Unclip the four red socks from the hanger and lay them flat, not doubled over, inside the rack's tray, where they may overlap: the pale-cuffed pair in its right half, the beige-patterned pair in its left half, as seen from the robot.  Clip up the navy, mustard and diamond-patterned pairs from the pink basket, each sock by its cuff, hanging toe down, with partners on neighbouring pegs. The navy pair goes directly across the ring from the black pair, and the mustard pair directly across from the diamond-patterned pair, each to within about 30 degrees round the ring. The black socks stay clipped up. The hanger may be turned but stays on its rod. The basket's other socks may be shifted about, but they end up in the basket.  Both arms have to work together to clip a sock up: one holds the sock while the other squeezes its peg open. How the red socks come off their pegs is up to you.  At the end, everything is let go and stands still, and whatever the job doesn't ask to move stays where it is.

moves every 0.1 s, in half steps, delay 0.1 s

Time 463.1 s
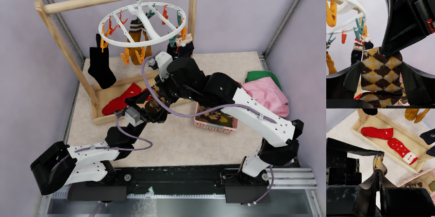C561 R493648347436555554565501576005 L493652345555441560575503434084

hold
L501502501499500499493
L501502501499500499493
L501502501499500499486
L501502501499500499486
L501502501499500499486
L500502503499500499486
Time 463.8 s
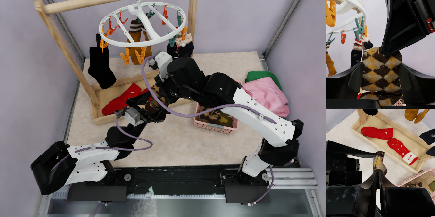C561 R493648347436555554565501576005 L493653345555441560575503434073

L499502501500500500493
L499502501500500500493
L499502501499500501493
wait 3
R500500500501500501526
R500500500501500501526
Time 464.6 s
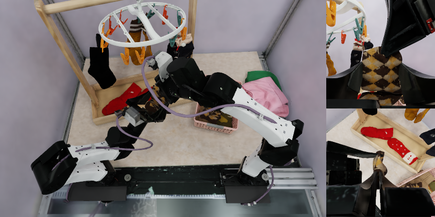C561 R493648347436555554565501576007 L493653345555441560575503434072

R500500500500500500523
L500494497
L499488496
L499490496
L500492497
